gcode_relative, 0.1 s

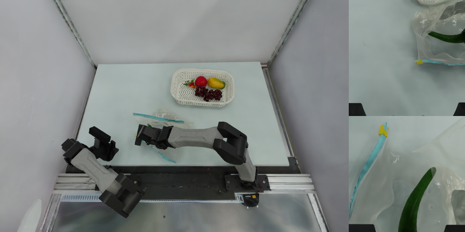R 219 83 64, 55 24 -80, 83 -23 50, 23. L 140 319 99, 66 -41 -62, -53 -85 0, 39. Camera -177 1 955, 50 3 -87, 0 -100 -3

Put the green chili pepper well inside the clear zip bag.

T1 G91 G1 X0.9 Y-0.2 Z-2.2 A0.0 B0.0 C0.0 S0.0
T2 G91 G1 X0.0 Y0.0 Z0.0 A0.0 B0.0 C0.0 S38.2
